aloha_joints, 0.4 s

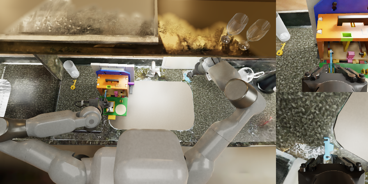R joints 58 54 -139 72 -72 28 26, 594 -363 39, 22 13 -97, -53 85 0, 22. L joints -52 -24 97 -143 -132 5 -68, 384 186 152, 60 -3 -80, -3 -100 1, 15. Camera 50 -5 1217, 33 -1 -94, 1 -100 1
[-0.916, -0.418, 1.696, -2.488, -2.307, 0.090, -1.179, 0.17, 1.004, 0.937, -2.423, 1.264, -1.253, 0.493, 0.446, 0.25]

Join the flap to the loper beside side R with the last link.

[-0.916, -0.418, 1.696, -2.488, -2.307, 0.090, -1.179, 0.16, 0.980, 0.958, -2.434, 1.251, -1.230, 0.466, 0.444, 0.24]
